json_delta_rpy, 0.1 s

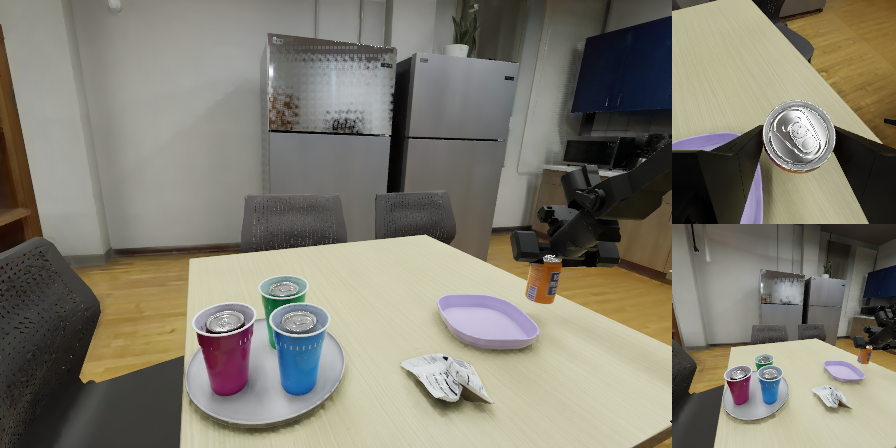R 444 -274 137, 60 -38 -70, -53 -85 1, 54. Camera 19 425 393, 88 -39 -26, -40 -92 3

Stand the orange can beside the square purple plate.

{"arm": {"position": {"x": -0.1, "y": -4.4, "z": -2.8}, "rotation": {"roll": 0.0, "pitch": 0.1, "yaw": -0.5}, "grip": 0.56}}
